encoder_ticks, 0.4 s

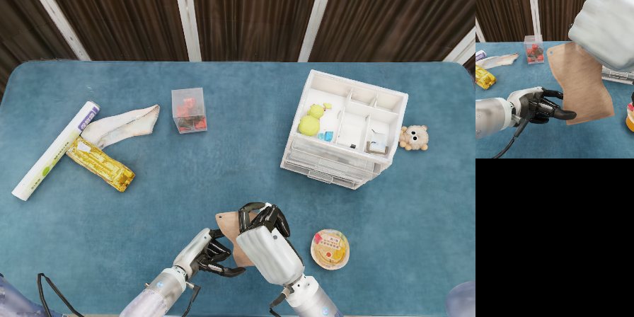R joints 48 -98 -9 -104 -84 95 -106, 374 -71 252, 75 3 -66, 32 86 40, 15, tips -20 101 110, -38 116 135, -37 82 86, -50 86 73, -62 84 60. L joints -59 -100 -2 -109 25 65 -32, 295 -27 120, -2 -100 -5, 88 0 -47, 60, tips 6 88 127, 22 138 143, 25 85 86, 40 87 72, 54 84 62. Camera 232 -14 857, 36 0 -93, 4 -100 1
2599,937,1948,862,1092,3131,841,15,-20,101,110,-38,116,135,-37,82,86,-50,86,73,-62,84,60,1378,905,2028,807,2337,2786,1683,60,6,88,127,22,138,143,25,85,86,40,87,72,54,84,62

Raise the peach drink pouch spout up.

2599,937,1948,862,1092,3131,841,0,-20,101,110,-38,116,135,-37,82,86,-50,86,73,-62,84,60,1366,886,2018,818,2320,2794,1691,57,6,88,127,22,138,143,25,85,86,40,87,72,54,84,62
